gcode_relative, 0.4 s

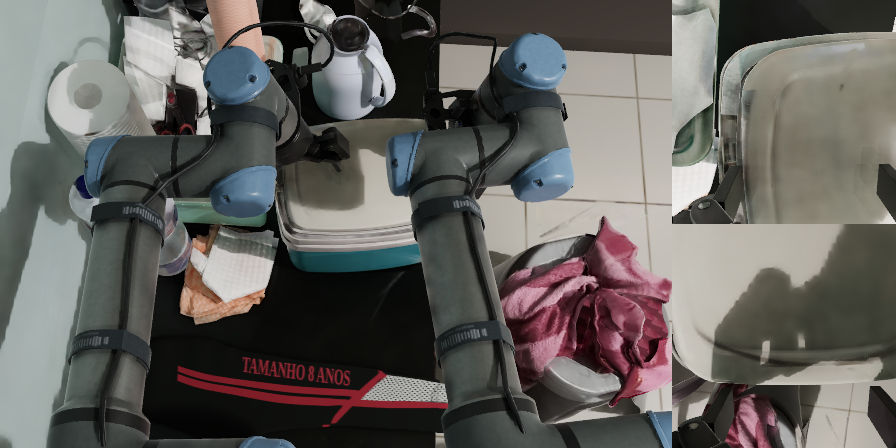R 689 -168 204, -2 21 -98, 99 14 1, 88. L 661 49 219, 4 -26 -96, 14 -95 26, 88. Camera 146 -20 1382, 35 2 -94, 6 -100 0

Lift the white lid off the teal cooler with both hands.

T1 G91 G1 X-0.9 Y6.5 Z-2.9
T2 G91 G1 X0.8 Y-6.4 Z-2.7
